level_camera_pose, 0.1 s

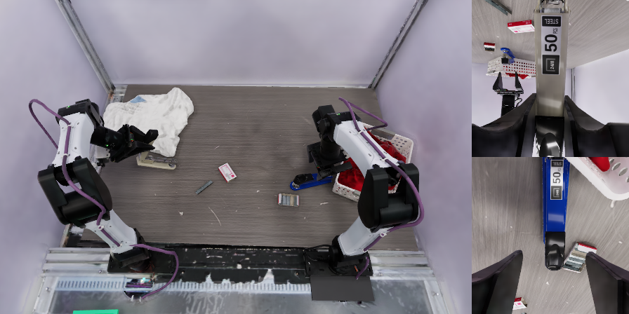R 262 844 447, 20 98 4, 25 -1 -97, 68. L -283 761 491, 55 82 17, -29 0 96, 25. Camera 948, -1 86 50, 100 1 0
R566711362520598504525499403068 L429690373555582517471500596025

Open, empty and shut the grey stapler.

R566711362520598504525499403069 L425699371545588513470501595000
